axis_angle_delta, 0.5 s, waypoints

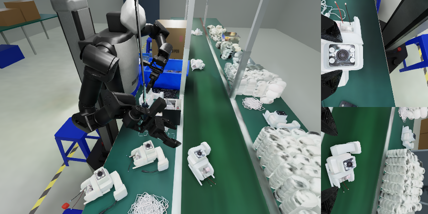R 373 -337 246, 78 21 -59, 28 -96 2, 92. L 120 169 156, -36 -14 -92, 13 97 -20, 54. Camera 347 -840 819, -10 78 -62, 99 13 0

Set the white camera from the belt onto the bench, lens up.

left position: -0.8 -0.3 -2.4; rotation: 0.06 0.36 -0.93 2.6; gripper: 1.3
